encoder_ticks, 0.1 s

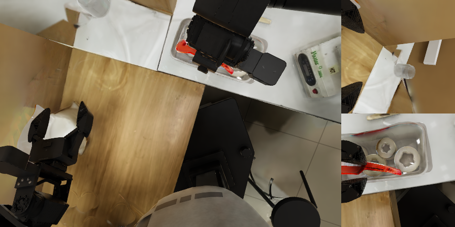R joints -75 -43 86 -100 41 -74 65, 348 -163 108, 0 0 -100, -68 73 -1, 25. L joints 24 23 19 -158 62 73 32, 367 221 197, 79 -13 -60, -17 -99 -1, 92. Camera 281 -103 700, -6 15 -99, -35 -93 -12
1190,1556,3027,911,2517,1201,2785,25,2325,2315,2263,248,2756,2884,2410,92

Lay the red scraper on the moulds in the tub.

1193,1547,3015,910,2535,1178,2763,0,2325,2315,2263,248,2756,2884,2410,92
